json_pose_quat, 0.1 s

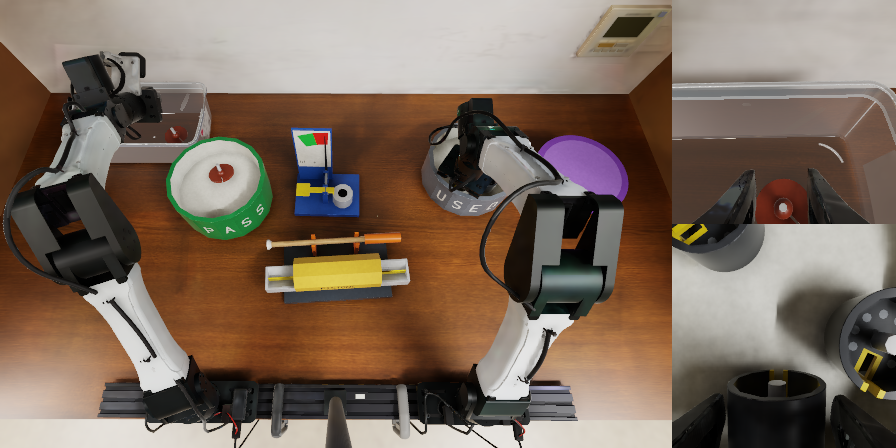R 461 -282 65, 28 -19 -94, -60 -80 -1, 54. L 614 421 150, 79 1 -62, 0 -100 -1, 26. Camera 43 1 785, 39 1 -92, 1 -100 0
{"right": {"position": [0.461, -0.282, 0.065], "rotation": [0.049, 0.934, -0.312, 0.164], "gripper": 0.054}, "left": {"position": [0.614, 0.421, 0.150], "rotation": [0.006, -0.899, 0.001, -0.437], "gripper": 0.026}}

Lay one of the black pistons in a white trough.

{"right": {"gripper": 0.055}, "left": {"position": [0.614, 0.420, 0.160], "rotation": [0.010, -0.896, 0.002, -0.445]}}
